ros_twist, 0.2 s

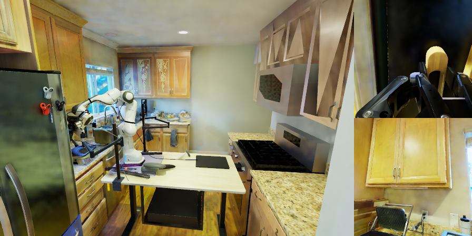R 318 502 403, 0 100 -9, 100 0 4, 25. Camera -694 1546 772, 12 -97 -20, -99 -12 0

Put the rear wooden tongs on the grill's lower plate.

twist: {linear: {x: -0.001, y: -0.081, z: 0.016}, angular: {x: 0.00, y: 0.00, z: 0.00}}
gripper: {position: 0.000}
